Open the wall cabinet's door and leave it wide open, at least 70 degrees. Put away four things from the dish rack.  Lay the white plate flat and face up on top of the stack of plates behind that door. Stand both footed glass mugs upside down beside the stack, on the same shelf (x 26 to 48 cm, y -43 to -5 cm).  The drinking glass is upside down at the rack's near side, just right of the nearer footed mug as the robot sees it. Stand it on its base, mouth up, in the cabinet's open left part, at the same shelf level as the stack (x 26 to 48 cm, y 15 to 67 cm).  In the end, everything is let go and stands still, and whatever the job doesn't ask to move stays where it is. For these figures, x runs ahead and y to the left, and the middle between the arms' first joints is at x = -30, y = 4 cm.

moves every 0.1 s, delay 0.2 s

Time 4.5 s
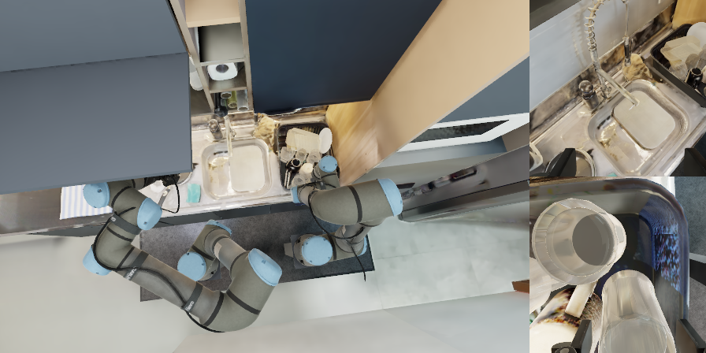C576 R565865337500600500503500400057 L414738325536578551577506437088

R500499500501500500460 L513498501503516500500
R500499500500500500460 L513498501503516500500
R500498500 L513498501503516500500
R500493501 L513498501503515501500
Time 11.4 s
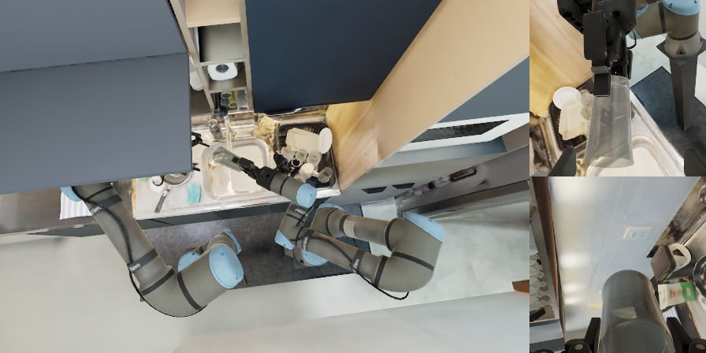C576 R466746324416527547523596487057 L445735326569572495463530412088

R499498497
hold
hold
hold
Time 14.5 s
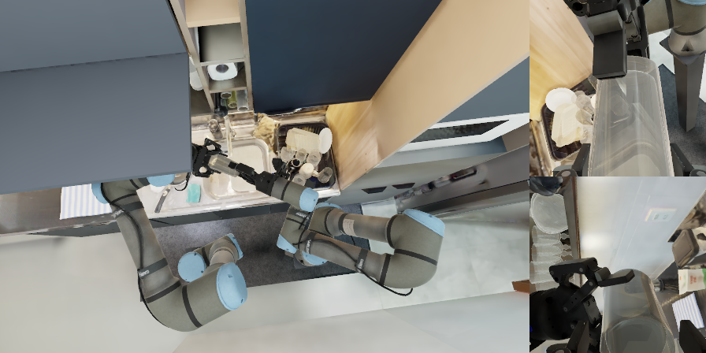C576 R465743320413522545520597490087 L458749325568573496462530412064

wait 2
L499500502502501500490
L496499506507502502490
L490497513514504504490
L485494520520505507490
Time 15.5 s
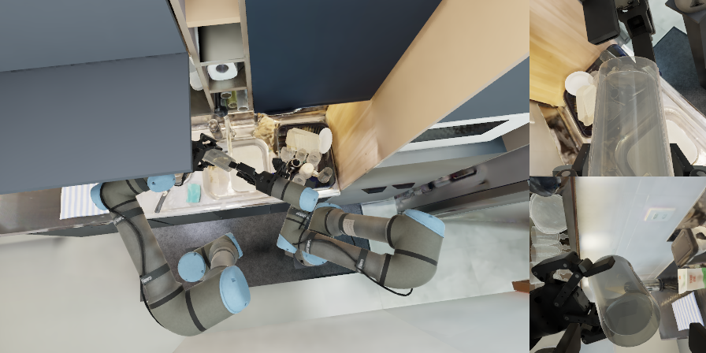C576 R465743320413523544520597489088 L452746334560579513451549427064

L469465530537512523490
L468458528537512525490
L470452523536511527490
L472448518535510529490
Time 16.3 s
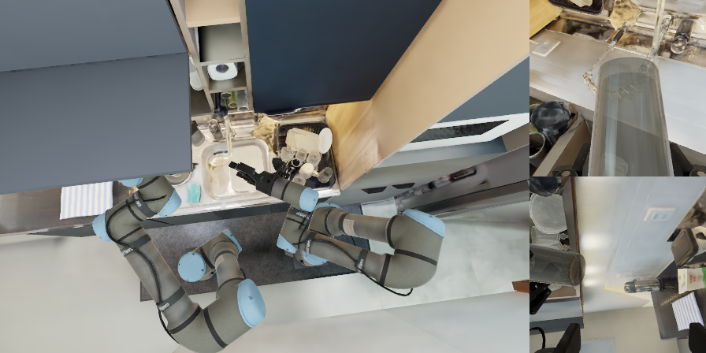C576 R465743320413523544520597489088 L430715352522566572407537494064

L491462497518504521490
L495472496513502516490
L498483497508502510490
L500494499503501504490
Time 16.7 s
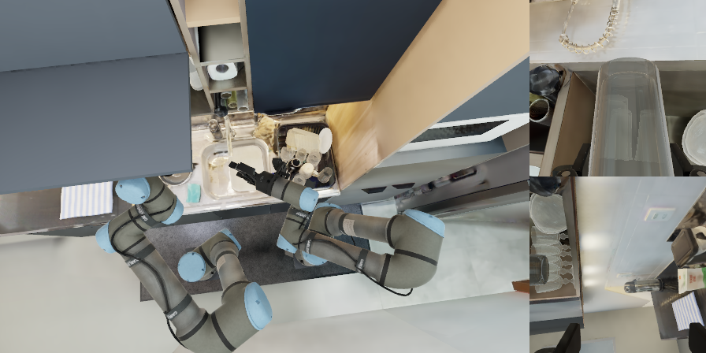C576 R465743320413523544520597489088 L426697351508547588400504507064

hold
hold
hold
hold
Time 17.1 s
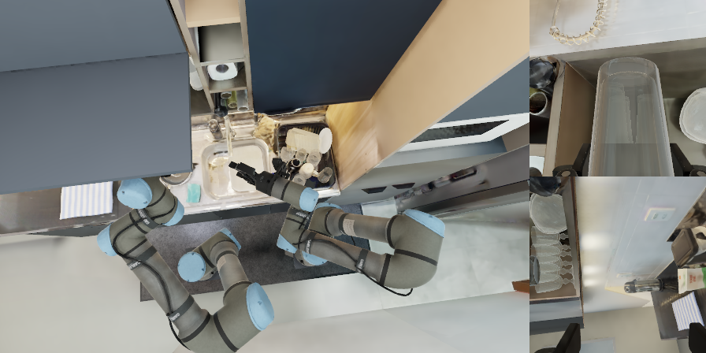C576 R465743320413523544520597489088 L425696351507545589400500508064

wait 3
L497501502500499500490
L490503510498496500490
L480507520497491500490
L472510531496487501490
L467513538497484501490
L467513544498482501490
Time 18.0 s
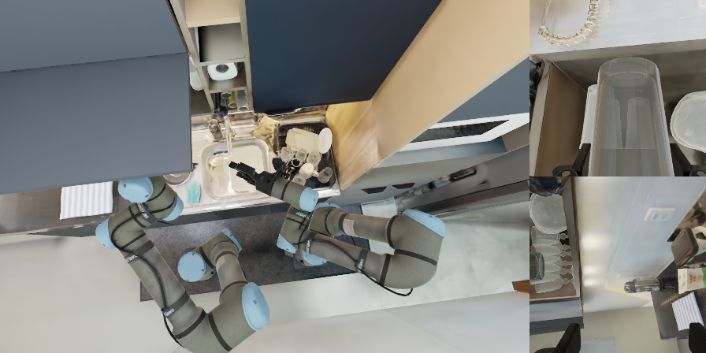C576 R465743320413523544520597489088 L420698357499548588400500498064

L470513546500481500490
L475512545501481500490
L481512541503482500490
L487510535503484501490
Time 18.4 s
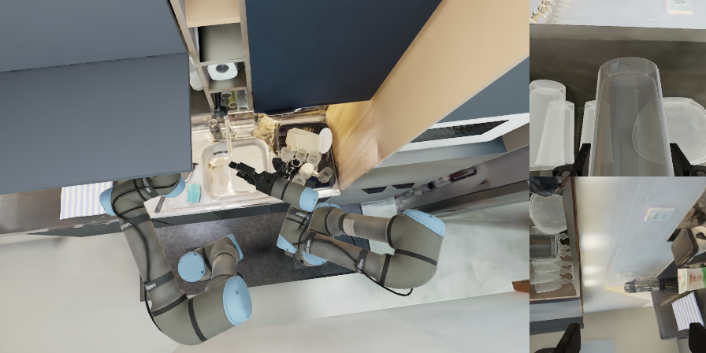C576 R465743320413523544520597489088 L409703371480549585402499478064

L492507526503487501490
L496504516502492500490
L498501507502497500490
L499500502
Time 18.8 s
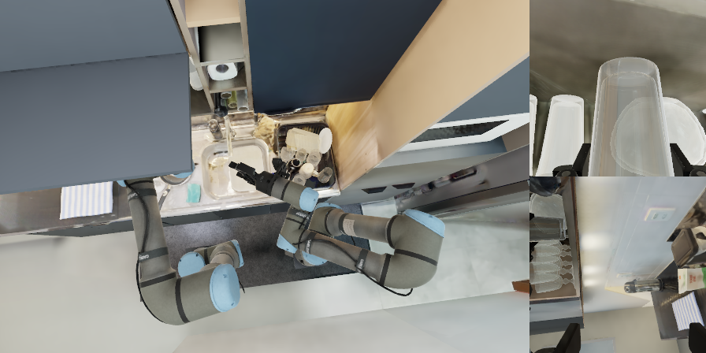C576 R465743320413523544520597489088 L405707384463546581409499459064

hold
hold
hold
hold
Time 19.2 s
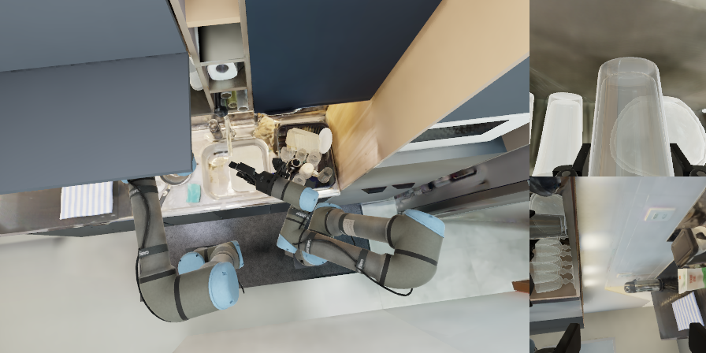C576 R465743320413523544520597489088 L405707384463545581409500459064

L499501500
L500502500
L500503500
L500503500
L500503500
hold
L500502500
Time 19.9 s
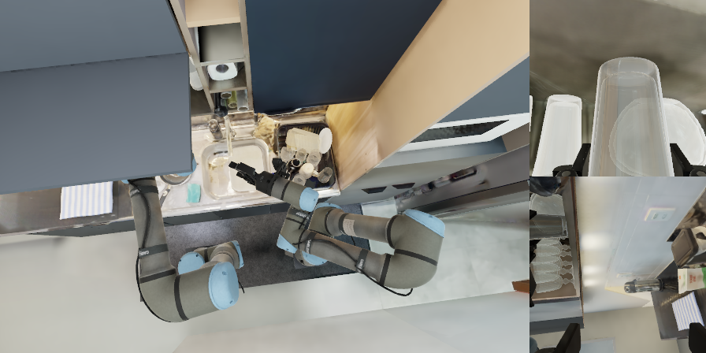C576 R465743320413523544520597489088 L405708384463545581409500459064

L500502500
L500503500
hold
hold
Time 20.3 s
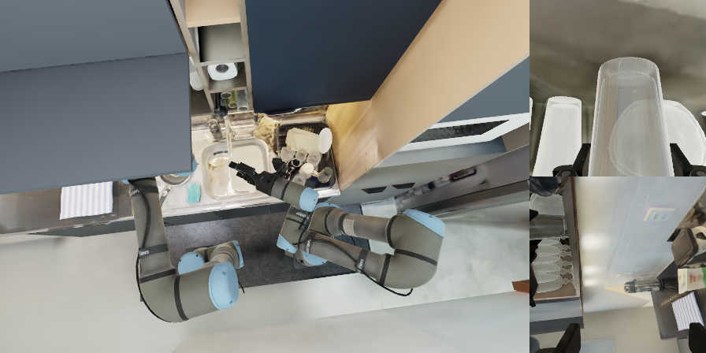C576 R465743320413523544520597489088 L405708384463545581409500459064

hold
L501500500500500500524
L501499499500500500524
L501499499500500500524
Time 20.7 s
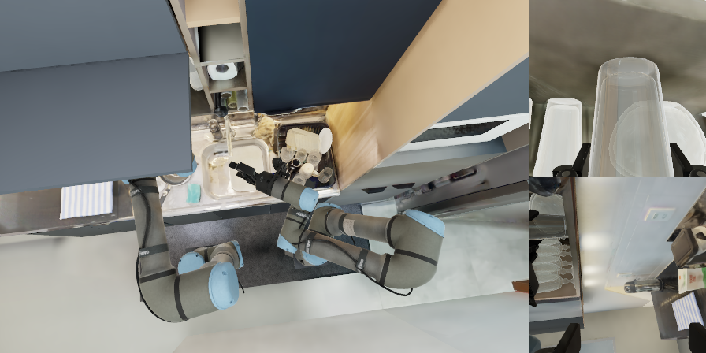C576 R465743320413523544520597489088 L405709384463545581409500459064

L501499499500500500518
L501500499500500500506
hold
hold
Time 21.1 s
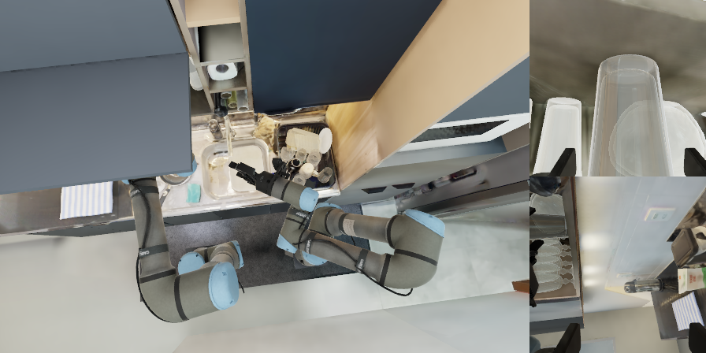C576 R465743320413523544520597489088 L405709384463545581409500458088

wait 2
L505497493499501500500
L518491475499504499500
L537485448499509499500
L553483424499513500500
L563486407498515500500
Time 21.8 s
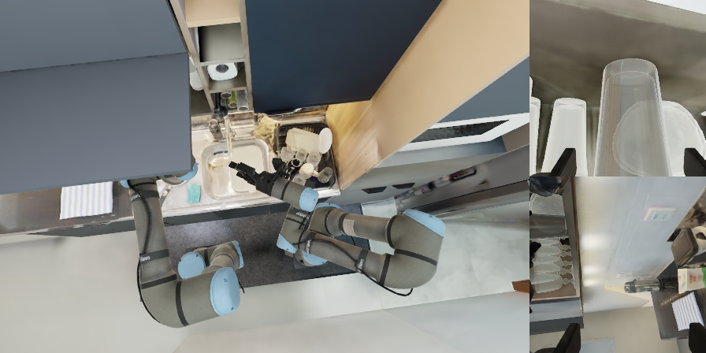C576 R465743320413523544520597489088 L411706375467546582407500463087

L566494400498516500500
L564503400499516499500
L555511411499515500500
L543514429499512500500
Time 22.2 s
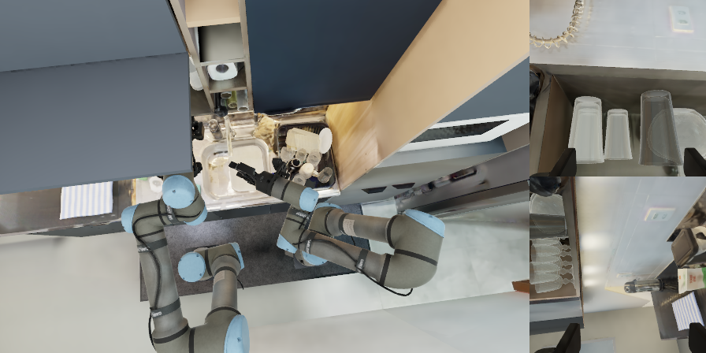C576 R465743320413523544520597489088 L431703345482548586402500479087

L527511455500508500500
L513506480500504500500
L503501496
hold
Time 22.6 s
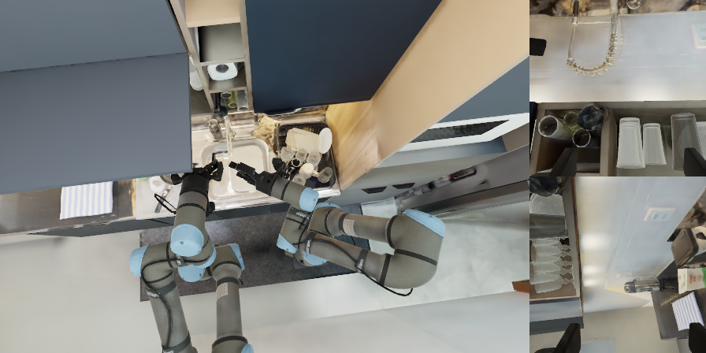C576 R465743320413523544520597489088 L446707321494548587400500493087

hold
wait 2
R507497514502505501500
R528488549504517504500
R560478590508533507500
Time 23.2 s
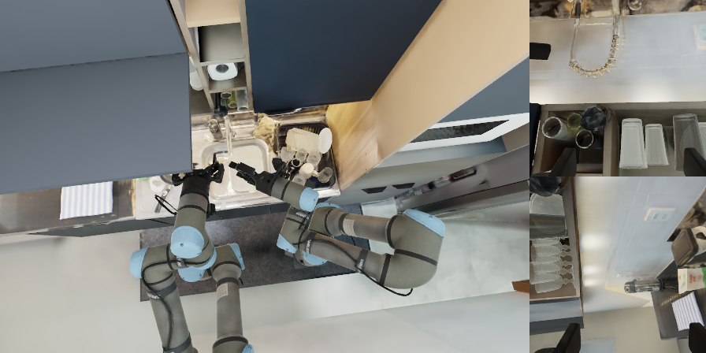C576 R465743321414522545520597489088 L446707320494549587400500494087

R594472614510545509500
R615474608511548509500
R616480585509543508500
R585488551506529505500
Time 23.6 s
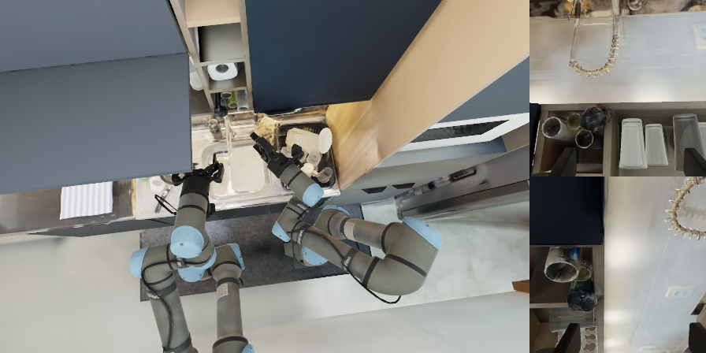C576 R495734357445507583505600495088 L446707320494549587400500494087

R541495521503514502500
R509499505501503500500
hold
hold
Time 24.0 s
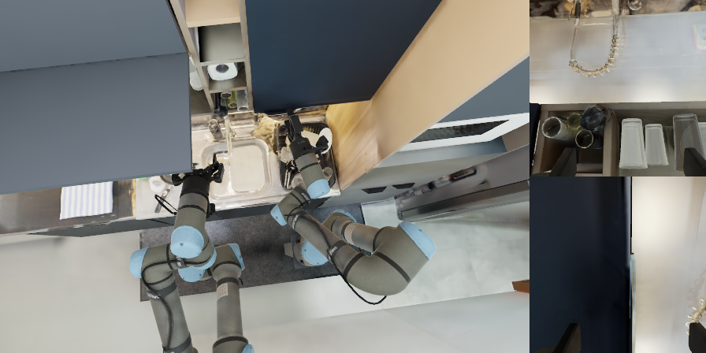C576 R516730370468500595500600500088 L446707320494549587400500494087

hold
hold
R500500500500500500460
R500500500500500500460
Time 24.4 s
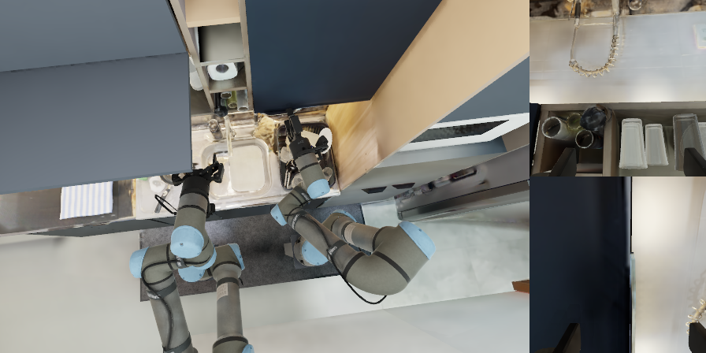C576 R516731370468500595500600500088 L446707320494549587400500494087

R501500494500498500460
R503500488500496500460
R504500483500494500460
R505500484500494500460
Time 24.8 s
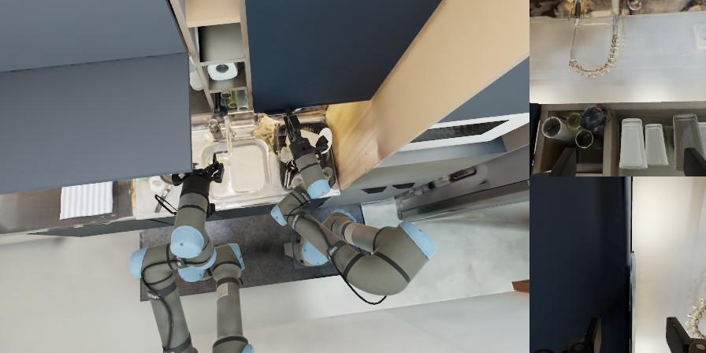C576 R517730368466500594500600500046 L446707320494549587400500494087

R504500484500494500469
R505501484500494500483
R504501484500494500495
R504501486500495500500
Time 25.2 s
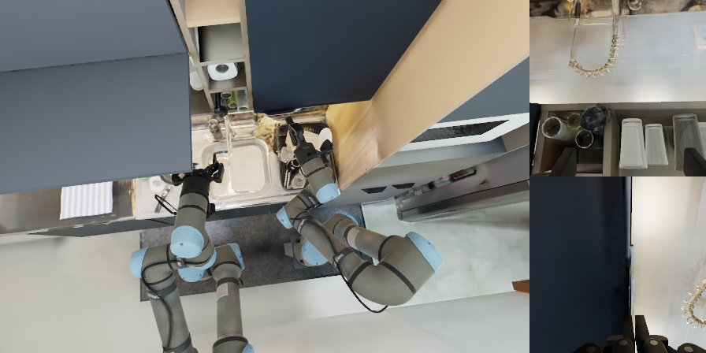C576 R518730362458500591500600500001 L446707320494549587400500494087

R505500486500495500500
R506500485500495500500
R507500484500494500500
R506501484500494500500
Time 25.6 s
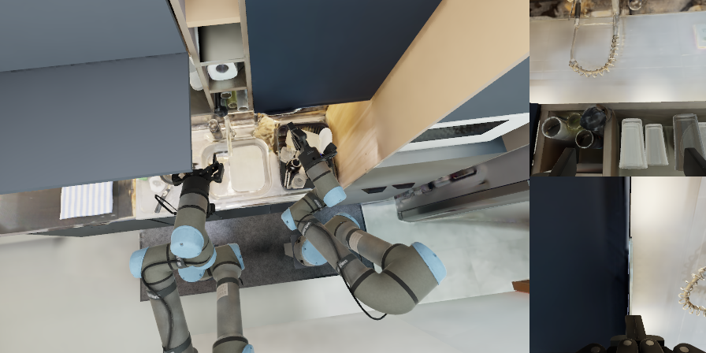C576 R520730357452500588500600500001 L446707320494549587400500494087

R507501485500494500500
R507501485499495500500
R507501485499495500500
R505501486500495500500
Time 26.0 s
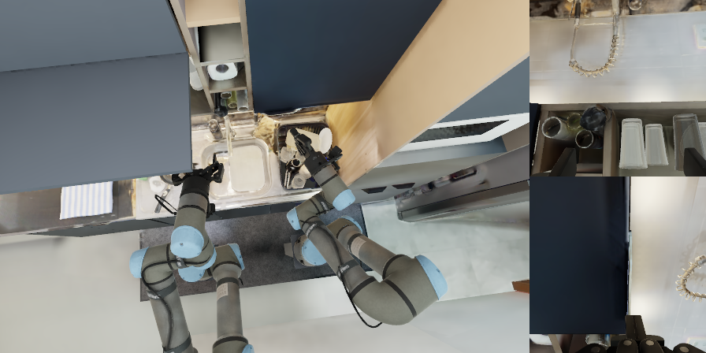C576 R522730352447500584500600500001 L446707320494549587400500494087

R506501487500495500500
R507500487500495500500
R509501486500494500500
R509500485500494501500
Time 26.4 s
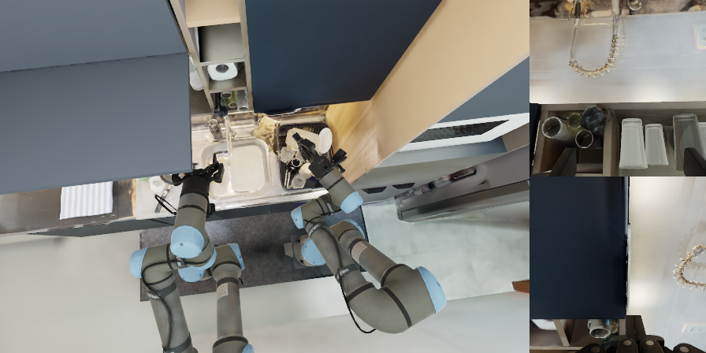C576 R524731347441500580500600500001 L446707320494549587400500494087

R509500486500494501500
R508499486500494500500
R508500486500494500500
R507500487500495500500
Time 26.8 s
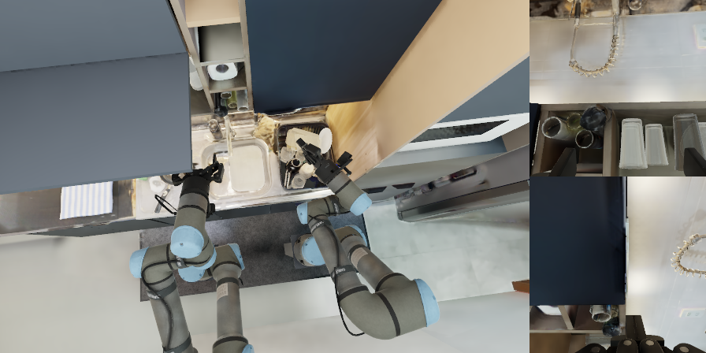C576 R527731342435500576500600500001 L446707320494549587400500494087

R509500488500495500500
R509499488500495500500
R510500488500495500500
R509500489500495500500
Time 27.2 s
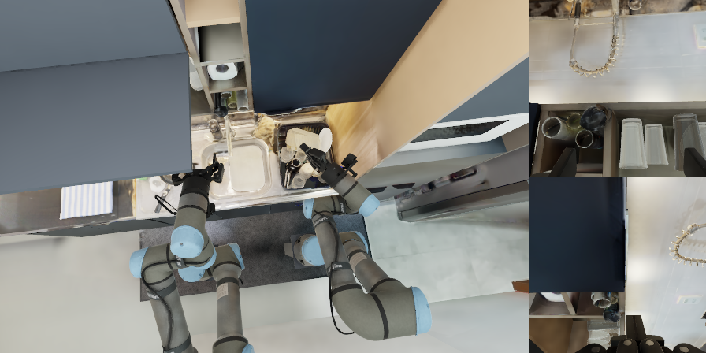C576 R530731337429500571500600500001 L446707320494549587400500494087

R508500490500496500500
R507500491500496500500
R506500492500496500500
R507500493500497500500
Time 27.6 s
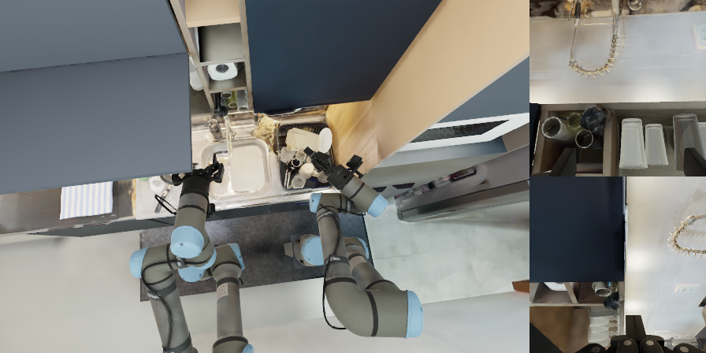C576 R533731333425500567500600500001 L446707320494549587400500494087

R506500493500497500500
R505500494
R504500495500497500500
R503499495
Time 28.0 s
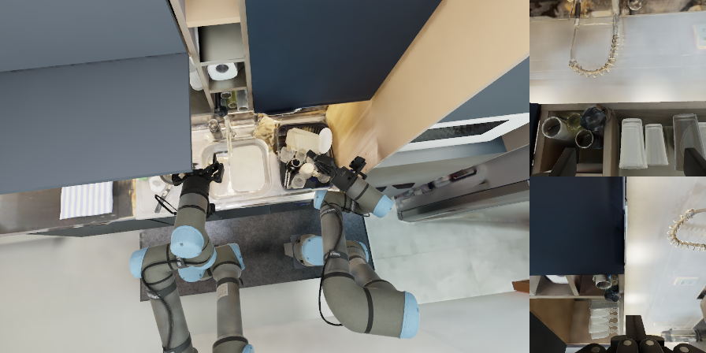C576 R535731330423500563500600500001 L446707320494549587400500494087

R503500497
R501500498
hold
R501500499500500500540
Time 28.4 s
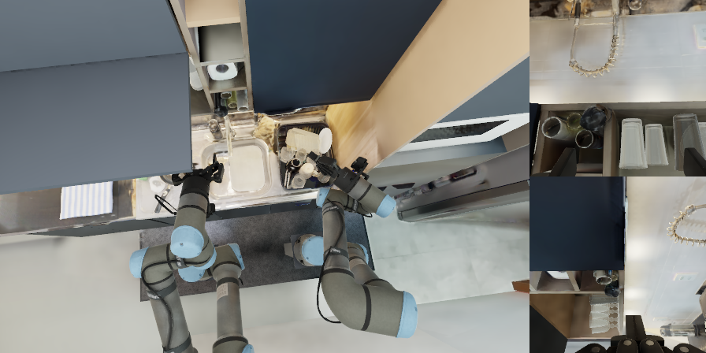C576 R536731329422500562500600500001 L446707320494549587400500494087

R502500498500500500540
R503500497500500500540
R503500497500500500540
R503500498500500500540
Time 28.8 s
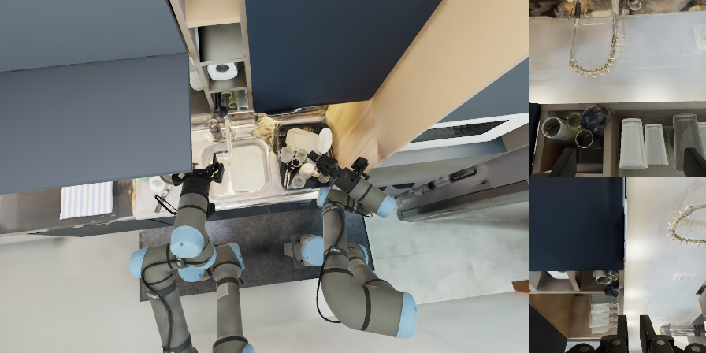C576 R537731329422500562500600500020 L446707320494549587400500494087

R502500498500500500540
R502499498500500500539
R502499498500500500528
R503500498500500500516
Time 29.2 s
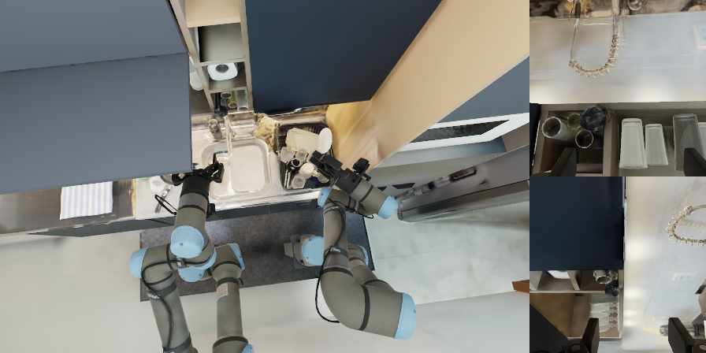C576 R538731328422500562500600500072 L446707320494549587400500494087

R502500498500500500505
R502500498
R502499498
R503500498
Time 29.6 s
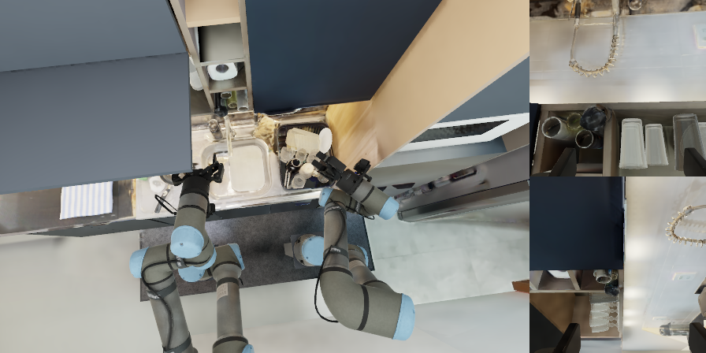C576 R539731328422500562500600500088 L446707320494549587400500494087

R502500498
R502500498
R502499498
R502500498
